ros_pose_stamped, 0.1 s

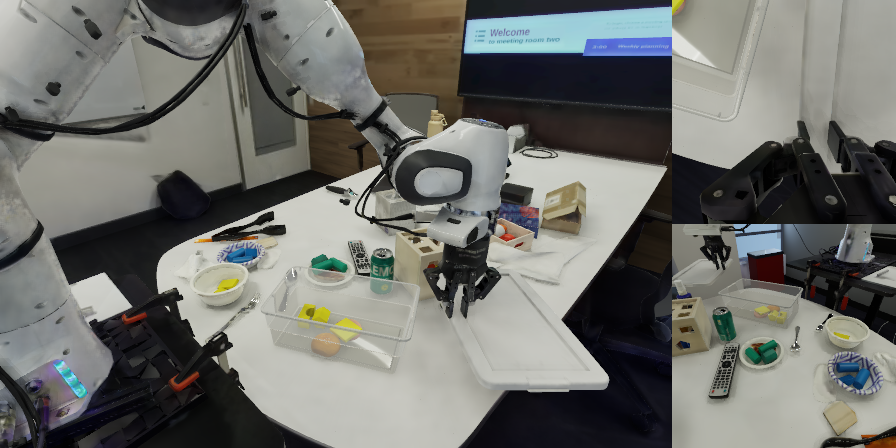R 559 -357 175, -4 -2 -100, 70 -71 -1, 23. Camera 13 -581 631, 64 63 -44, 69 -72 -2
pose: {position: {x: 0.5589, y: -0.3566, z: 0.1754}, orientation: {x: 0.925, y: 0.378, z: -0.022, w: 0.004}}
gripper: {position: 0.0232}

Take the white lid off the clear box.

pose: {position: {x: 0.5692, y: -0.3547, z: 0.1377}, orientation: {x: 0.926, y: 0.379, z: -0.001, w: -0.002}}
gripper: {position: 0.0000}
